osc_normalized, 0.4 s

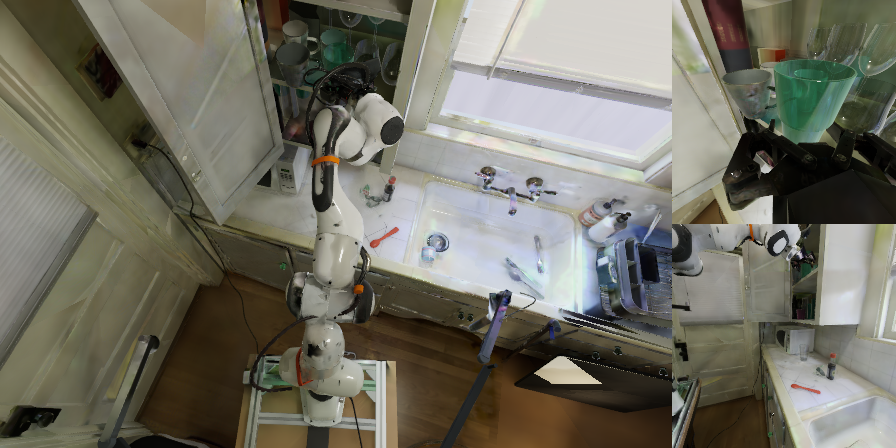R 786 -43 714, 87 38 -32, 39 -92 -1, 89. Camera -95 -33 1493, 45 -1 -89, 0 -100 1

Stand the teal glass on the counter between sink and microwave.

[-0.003, 0.000, 0.002, 0.002, -0.005, 0.001, -0.11]
